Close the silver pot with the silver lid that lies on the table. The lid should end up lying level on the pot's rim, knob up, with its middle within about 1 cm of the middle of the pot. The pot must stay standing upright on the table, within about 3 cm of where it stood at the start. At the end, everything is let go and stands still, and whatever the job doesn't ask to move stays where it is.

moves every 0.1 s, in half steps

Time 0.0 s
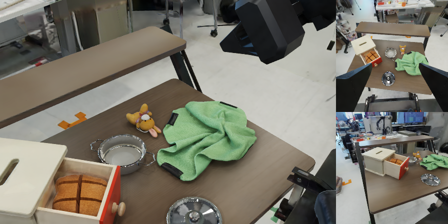C538 R522550346442565549565500576087

R496510504500498498500
R480536512498494496500
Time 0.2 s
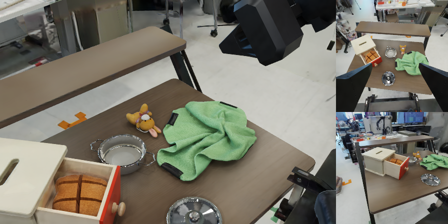C538 R521552347443566549565500576087

R463574520497488492500
R455610525496482485500
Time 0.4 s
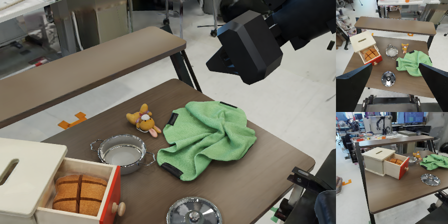C538 R517561349443569545561499579087

R453638525494476483500
R459660519494474483500
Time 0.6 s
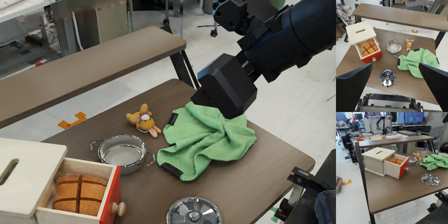C538 R513575351443573538554498584087

R471674507492472483500
R485676492492470485500
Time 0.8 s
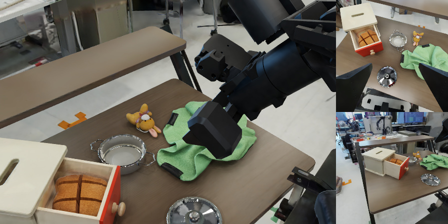C538 R511593351444577530545498589087

R498666480491472487500
R509646471493474489500
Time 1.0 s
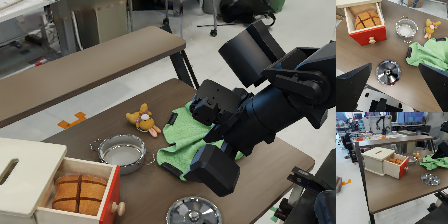C538 R511609348445580523536499593087

R518618468495478491500
R517588472495484495500
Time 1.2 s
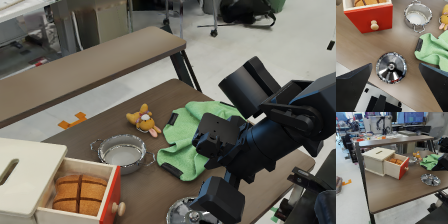C538 R513620345446582517529500596087

R512552481496490498500
R505520493
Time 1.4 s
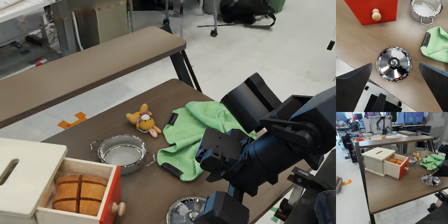C538 R514625343446583514527501596087

hold
hold
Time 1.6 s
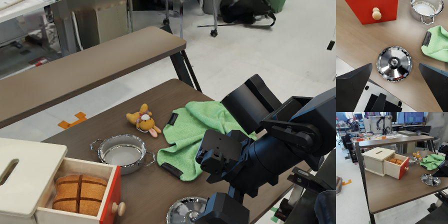C538 R515625343446583514527501596087

hold
hold
R494506501500500500460
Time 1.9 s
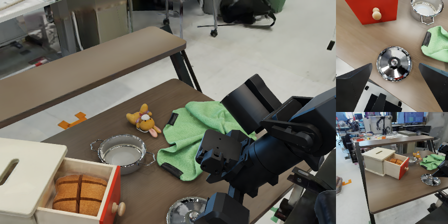C538 R514625343446583514526501596079

R490514503500500500460
R490518503500500500462
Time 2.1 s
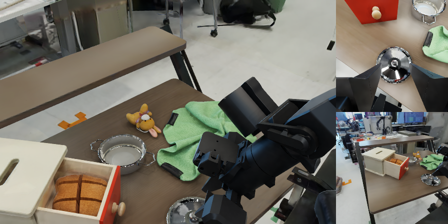C538 R513627343446583514526501597040

R492518503500500500483
R494518503500500500505
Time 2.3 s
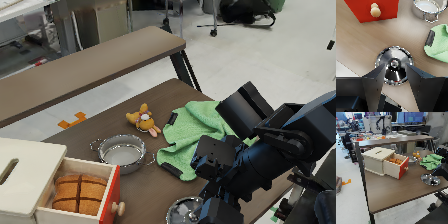C538 R513629344446583514526501597035

R494516503
R496510504
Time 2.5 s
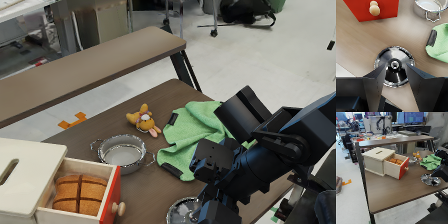C538 R512630344446583514526501597035

R496510502
R498510502
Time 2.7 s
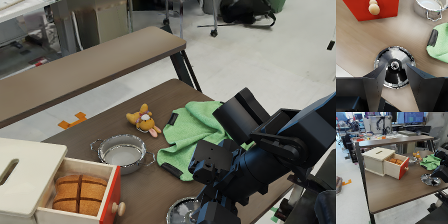C538 R512631344446583514526501597035

R498510502
R498510502
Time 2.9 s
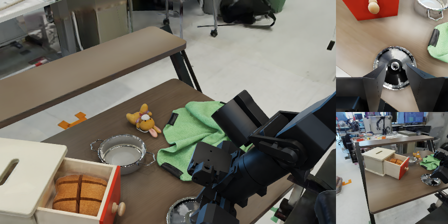C538 R512632344446583514526501597035

R500512500
R500510500
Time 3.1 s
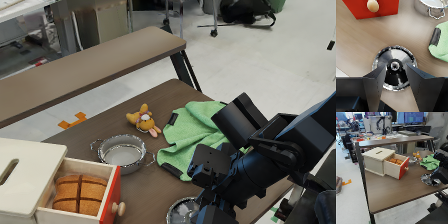C538 R512633344446583514526501597035

R500508500
R498508500
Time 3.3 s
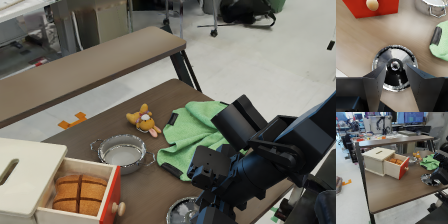C538 R512634344446583514526501597035

R500506502
R500508500
